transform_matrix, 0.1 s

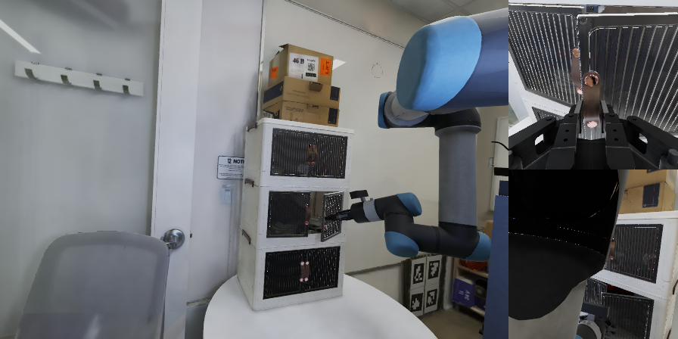R 602 -139 424, 88 30 -38, 32 -95 0, 19. Camera -68 461 628, 94 -35 -3, -35 -94 6
matrix: 0.360 0.320 0.876 0.602 0.120 -0.947 0.297 -0.139 0.925 -0.002 -0.379 0.424; gripper: 0.019

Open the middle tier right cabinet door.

matrix: 0.358 0.335 0.872 0.598 0.126 -0.942 0.310 -0.143 0.925 -0.001 -0.379 0.425; gripper: 0.000
